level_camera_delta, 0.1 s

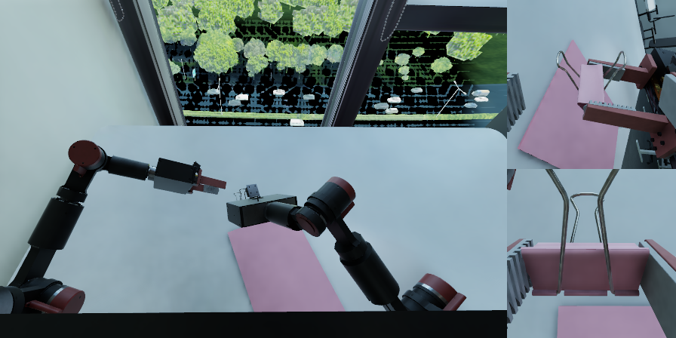R -25 580 329, -41 74 53, 91 26 34, 50. L -96 547 360, 92 39 1, 37 -87 -33, 70. Base. Head 0 52. Camera 684, 0 79 61, 100 -1 0

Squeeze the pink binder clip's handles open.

R500500500500500500489 L505502500 B500500500 E500499
